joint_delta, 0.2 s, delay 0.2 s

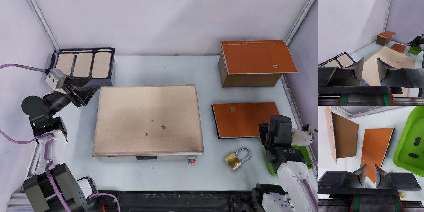R joints -1 45 26 -22 23 74, 264 -345 121, 70 -40 -59, -70 -23 -67, 26. L joints 28 66 36 52 71 -22, 317 289 312, 71 -69 14, -70 -71 0, 42. Camera -169 34 937, 54 3 -84, 4 -100 -2

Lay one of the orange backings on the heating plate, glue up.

R441503559458370212501 L500500500500500500499
